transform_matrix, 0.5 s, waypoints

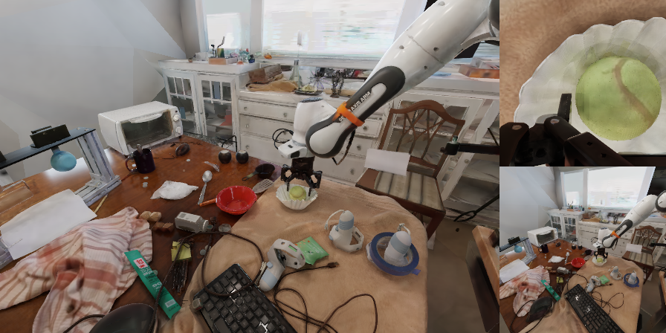R 622 -199 43, 0 2 -100, -99 -17 0, 77. Camera 433 452 555, 45 -73 -52, -85 -52 -1
matrix: 0.166 -0.986 0.002 0.622 -0.986 -0.166 0.015 -0.199 -0.015 -0.005 -1.000 0.043; gripper: 0.077

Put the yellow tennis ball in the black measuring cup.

matrix: 0.177 -0.984 0.002 0.626 -0.984 -0.177 0.002 -0.203 -0.002 -0.002 -1.000 0.036; gripper: 0.073
